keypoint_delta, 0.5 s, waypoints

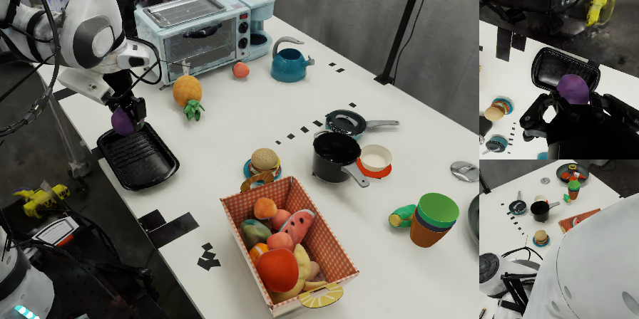R -278 644 759, 2 100 0, -82 2 58, 60. Camera 770, 0 71 70, 100 0 0

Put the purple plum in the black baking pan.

R476589538462501524529498479
